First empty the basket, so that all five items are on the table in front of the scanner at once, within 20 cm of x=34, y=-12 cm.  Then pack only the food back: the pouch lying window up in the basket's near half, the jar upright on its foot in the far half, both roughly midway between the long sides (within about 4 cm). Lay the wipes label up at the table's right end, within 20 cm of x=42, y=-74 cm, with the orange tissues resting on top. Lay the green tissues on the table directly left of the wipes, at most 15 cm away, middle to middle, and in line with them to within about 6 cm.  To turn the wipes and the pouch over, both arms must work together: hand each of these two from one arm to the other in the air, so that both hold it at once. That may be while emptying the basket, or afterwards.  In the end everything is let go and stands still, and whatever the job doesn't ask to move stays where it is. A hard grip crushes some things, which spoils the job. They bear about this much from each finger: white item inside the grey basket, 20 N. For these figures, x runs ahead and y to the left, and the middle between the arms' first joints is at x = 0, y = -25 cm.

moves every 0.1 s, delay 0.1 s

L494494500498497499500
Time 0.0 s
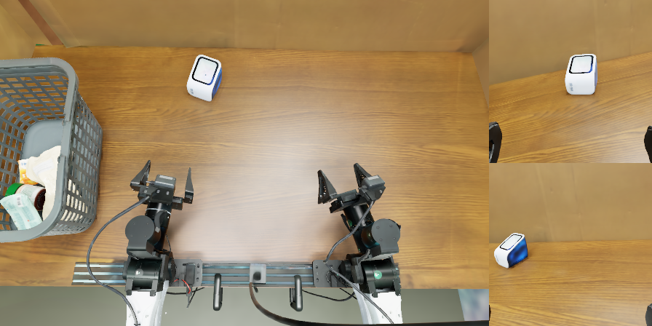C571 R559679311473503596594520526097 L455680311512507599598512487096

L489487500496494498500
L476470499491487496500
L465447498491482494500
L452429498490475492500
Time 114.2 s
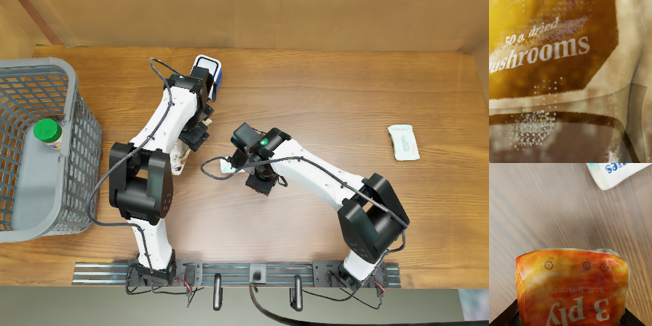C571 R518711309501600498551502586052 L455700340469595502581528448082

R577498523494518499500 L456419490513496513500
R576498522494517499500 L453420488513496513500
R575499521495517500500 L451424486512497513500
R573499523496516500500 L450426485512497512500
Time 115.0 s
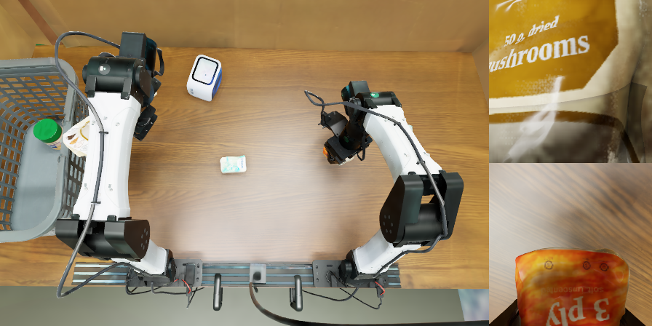C571 R572703327499600493588504548052 L427653331449584521577555466082

R575505527497516500500 L440458477505497503500
R575504528498516500500 L438466476504496500500
R576505527500516500500 L437481475502495495500
R576507528500516500500 L437493476502495491500
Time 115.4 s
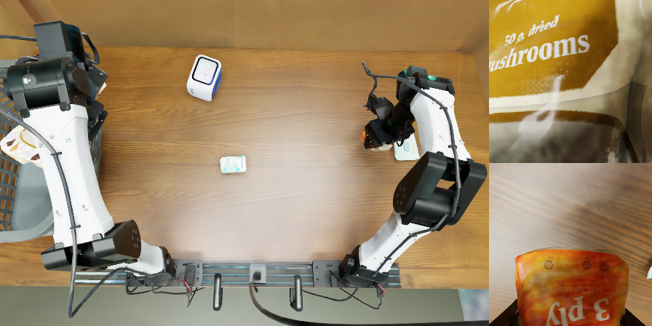C571 R598700336497600494597504525052 L405638324444580522578560480082

R570508524500514500500 L439515480499495486500
R564510522501513500500 L442531484498495483500
R547512516501509500500 L450547489497495480500
R534514512500507500500 L457553491499494480500
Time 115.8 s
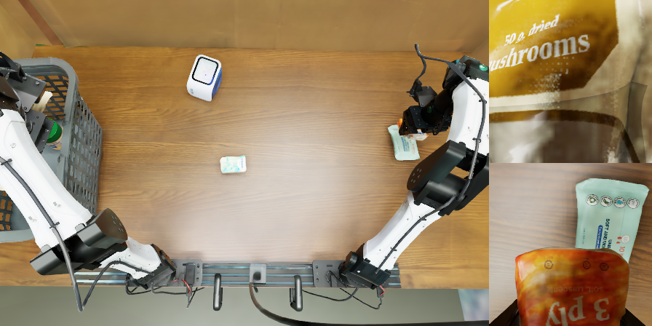C571 R623698344498600499600502506052 L383641314451586514586550492082

R517515506498503501500 L465560493499494480500
R507516504497501501500 L472570492497494479500
R501517501496500502500 L481579492494495479500
R500517501496500502500 L487583492493496481500
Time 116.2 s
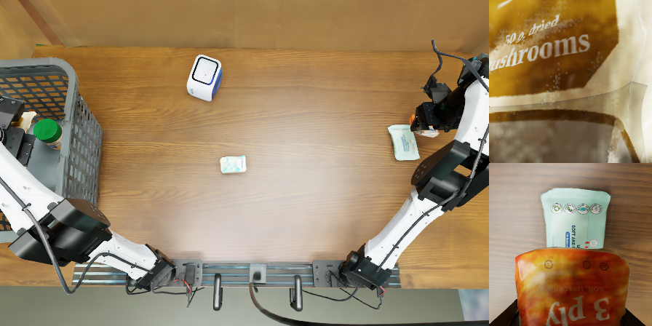C571 R629698346499600502600501502052 L370658309465594506594535500082

R500518501497500502500 L494582491492497483500
R500518501497500502500 L498581489492496484500
R500515499497500502500 L500575489493497486500
R500511498 L502570490494497488500
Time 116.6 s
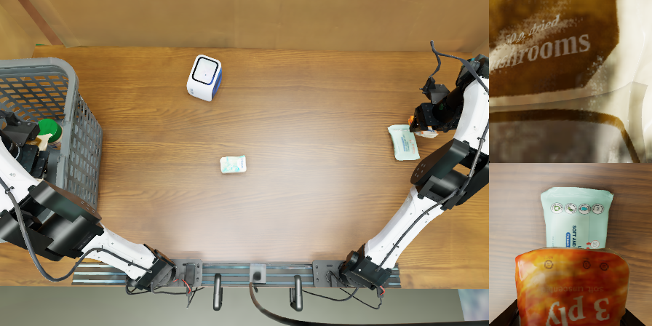C571 R629700346498600500600502502052 L367682306479598496598521502082

R500506499 L502562493496498491500
R500502499 L503558495498498494500
R500502499 L503551495499498495500
R500502499 L505545493499498494500
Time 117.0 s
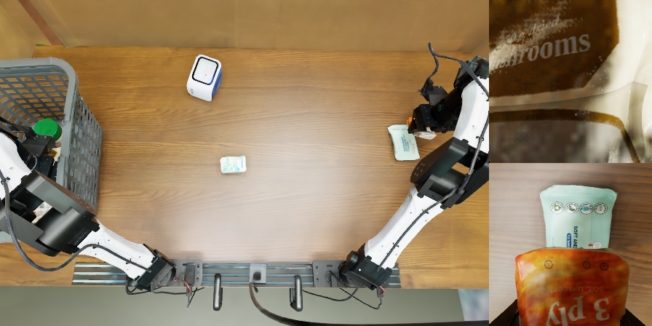C571 R629701346497600498600503502052 L367699306483598492599517502082

R500502499 L504538493499499495500
R500502499 L504534494499499495500
L504526494499499495514
L504520494499499495506
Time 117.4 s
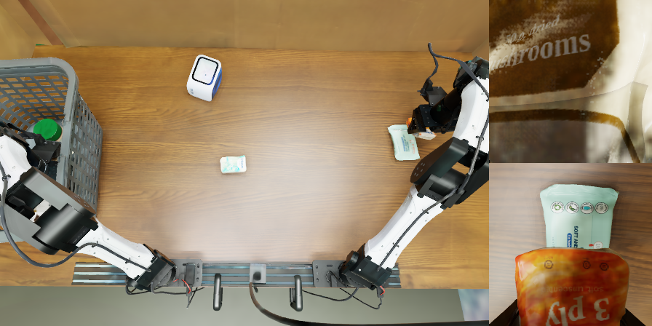C571 R629702345497600498600503502052 L367707305484598492599516502084

L503516495499499496510
L503515495499499496506
L504504497499499496505
L505491500500500497500
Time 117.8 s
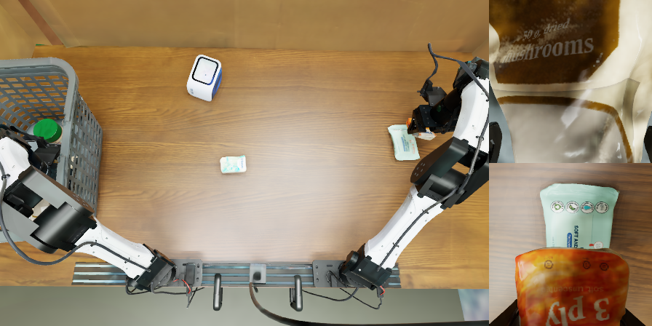C571 R629702345497600498600503502052 L368710304486599490599514503096

L505471504
L503454508
L499441513508493498500
L497435515512487495500
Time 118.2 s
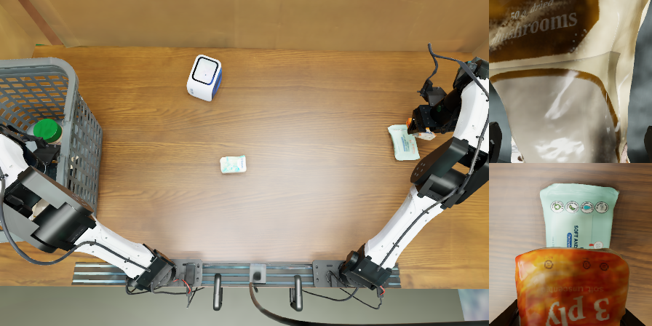C571 R629702345497600498600503502052 L370704302492599487600508503096

L494431516518475496500
L491436513520465497500
L493441509518458502500
L495443508516455508500
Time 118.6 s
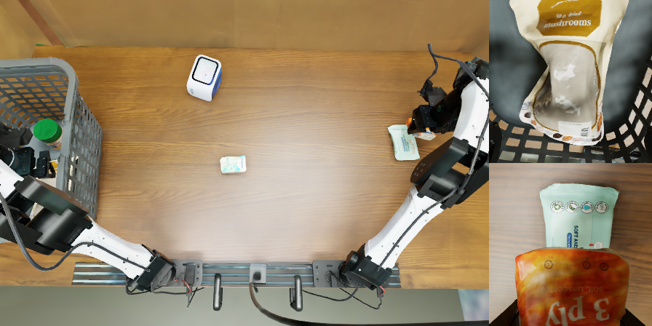C571 R629702345497600498600503502052 L368682305497600499596503528096

L500444505514453513500
L504438501514452518500
L506429497515450523500
L508426496515450525500
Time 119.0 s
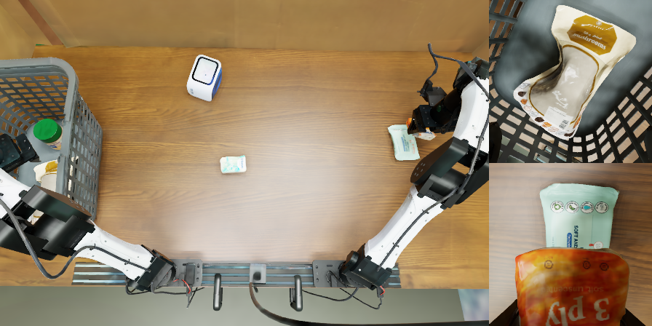C571 R629702345497600498600503502052 L368669305486599507573505568096

L507435496516452523500
L504443495516455521500
L502454494514464518500
L501460494512472516500
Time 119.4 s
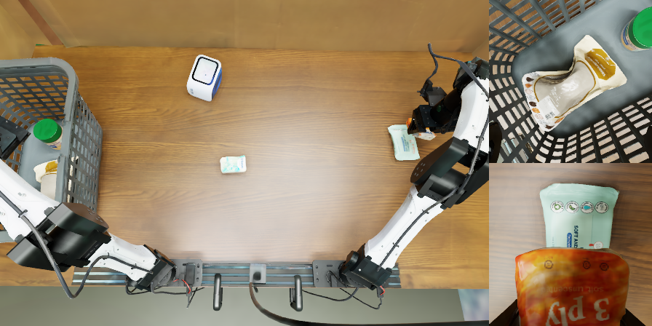C571 R629702345497600498600503502052 L371654305464593508535506593096

L501469495509482512500
L501475496506489509500
L501479497504495508500
L502480498503498507500
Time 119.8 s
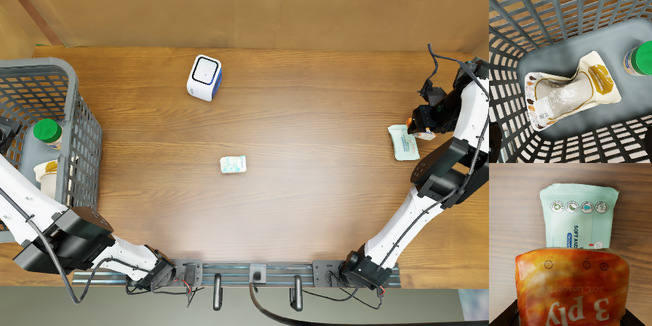C571 R629702345497600498600503502052 L370650304456590506517502599096

L503480499503499507500
L503481499503499506500
L503482499502500506500
L501488498501500504500
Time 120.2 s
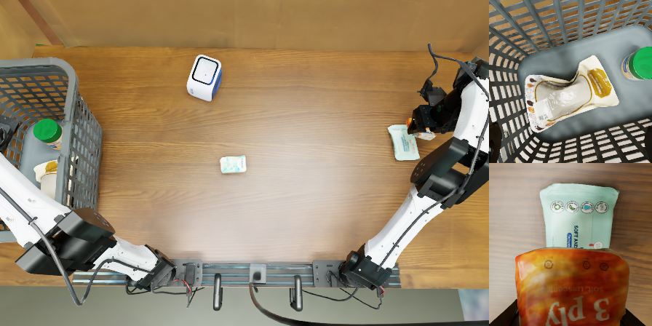C571 R629702345497600498600503502052 L371647304453588507516501599096

L500495499
hold
hold
L500502501
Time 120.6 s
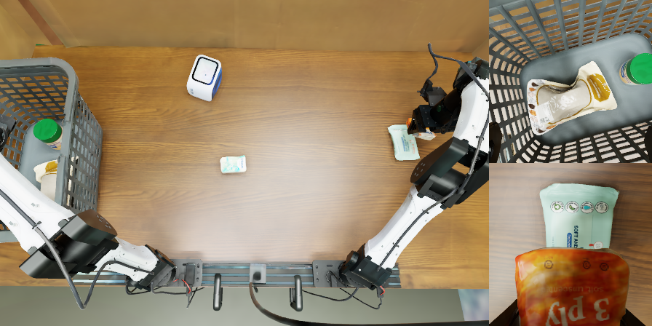C571 R629702345497600498600503502052 L371644303450586508515500599096

L500502501
L500502501
L500503501
L500503501
L500503500
L500503500
L500503500
R501507501500500500505 L500503500
R503515502 L500503500
R505528501 L500503500
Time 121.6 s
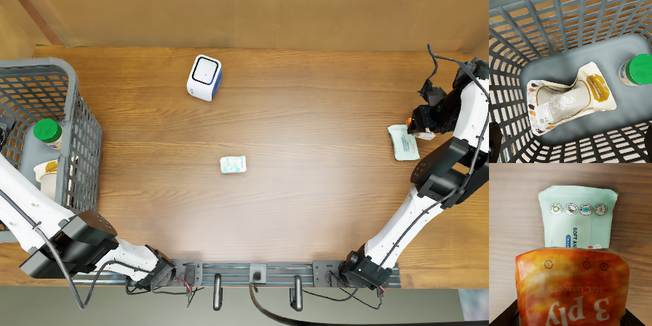C571 R629703346497600499600503502052 L371644303450586508515500599096

R506538501 L500503500
R503538499 L500503500
R501534498497499501500 L500503500
R499527497497498501500 L500502500
